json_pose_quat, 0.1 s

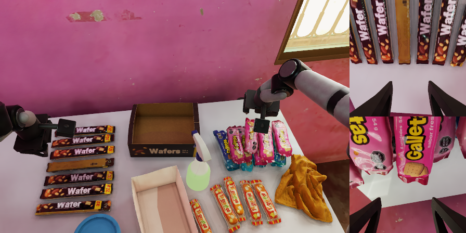R 551 -292 107, 26 -10 -96, 32 95 -1, 61. L 456 372 164, 9 0 -100, -100 4 -9, 43. Camera 11 62 778, 64 -8 -77, -13 -99 0
{"right": {"position": [0.551, -0.292, 0.107], "rotation": [0.139, 0.161, 0.977, -0.029], "gripper": 0.061}, "left": {"position": [0.456, 0.372, 0.164], "rotation": [0.032, -0.694, 0.719, -0.033], "gripper": 0.043}}

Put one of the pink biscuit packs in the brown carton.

{"right": {"position": [0.567, -0.294, 0.088], "rotation": [0.155, 0.162, 0.974, -0.026], "gripper": 0.062}}
